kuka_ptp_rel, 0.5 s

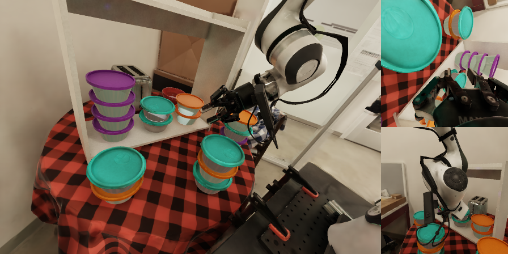R joints 9 11 -17 -148 97 135 -62, 470 42 241, 42 61 -67, 36 57 74, 44. Camera 178 415 494, 57 -61 -56, -59 -77 24

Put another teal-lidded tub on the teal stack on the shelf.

PTP_REL {A1 -8.45, A2 -0.67, A3 -8.20, A4 -5.02, A5 -15.83, A6 -5.60, A7 -7.31}
GRIP(43.9)
